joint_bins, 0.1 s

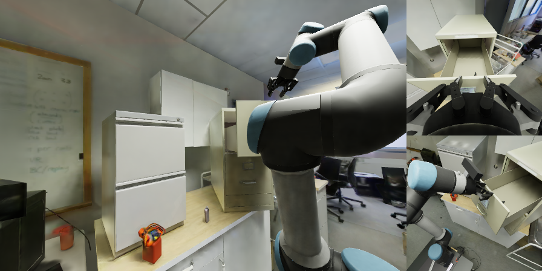R joints -260 -113 66 -85 -52 -31, 335 -249 774, 69 -42 -59, -54 -84 -4, 55. Camera -33 511 543, 81 -59 3, -59 -81 -2

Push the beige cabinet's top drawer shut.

133 128 134 119 124 131 165
